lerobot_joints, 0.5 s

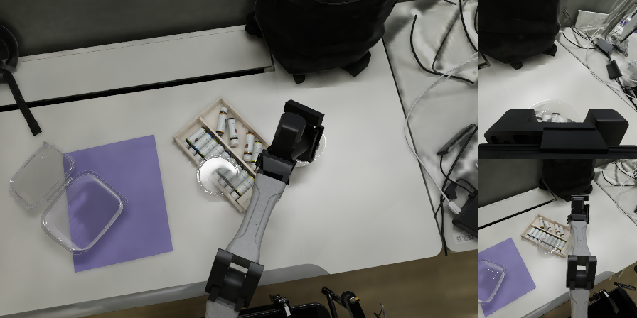R joints -31 167 153 -24 21 -5, 548 -410 56, 43 -68 -59, -67 -68 29, 32. Camera 251 -164 1089, 27 -5 -96, -18 -98 0
{"j1.pos": -31.4, "j2.pos": 167.5, "j3.pos": 152.5, "j4.pos": -24.4, "j5.pos": 21.0, "j6.pos": -4.8, "grip.pos": 44}

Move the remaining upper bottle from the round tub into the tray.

{"j1.pos": -31.7, "j2.pos": 169.0, "j3.pos": 153.8, "j4.pos": -24.4, "j5.pos": 20.3, "j6.pos": -5.4, "grip.pos": 45}
